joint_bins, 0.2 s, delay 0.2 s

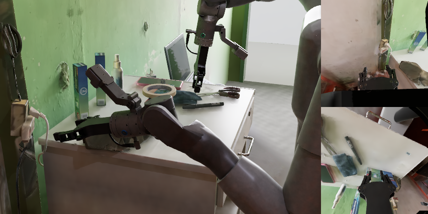R joints 124 60 -126 -108 -31 -62 43, 391 -254 113, 13 7 -99, -38 92 1, 33. L joints -11 10 0 -116 -11 54 -5, 570 226 146, 94 -13 -30, -14 -99 0, 72. Camera 76 1012 572, 30 -88 -38, -94 -33 0

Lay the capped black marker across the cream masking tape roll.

123 140 133 123 108 124 117 118 128 128 128 128 128 128 128 255
